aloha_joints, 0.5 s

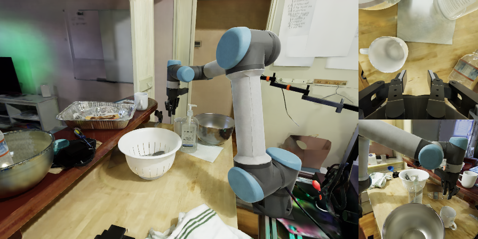R joints -228 -71 90 -109 -89 147, 513 -365 162, 2 0 -100, 25 97 1, 36. Camera 247 613 529, 20 -91 -37, -97 -23 4
[-3.981, -1.237, 1.564, -1.908, -1.555, 2.559, 0.42]

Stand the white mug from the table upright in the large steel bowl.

[-4.034, -1.238, 1.617, -1.947, -1.572, 2.565, 0.42]
